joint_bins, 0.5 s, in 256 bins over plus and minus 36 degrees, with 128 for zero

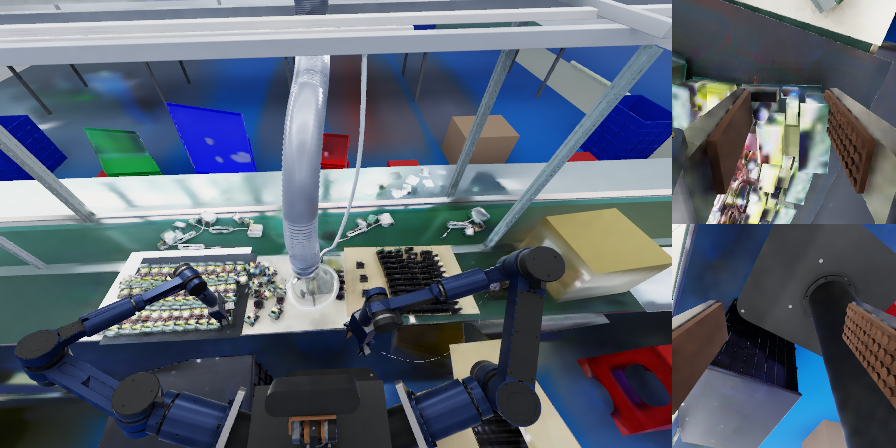R joints 27 52 -122 -62 -66 -23, 210 -103 179, -9 16 -98, -86 -51 0, 63. L joints 11 10 -111 87 -66 -150, 378 420 67, 8 2 -100, -96 -28 -9, 40. Camera -82 -44 1189, 65 -1 -76, -4 -100 -2

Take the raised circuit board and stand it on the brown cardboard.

128 128 128 128 128 128 218 116 123 125 122 118 129 118
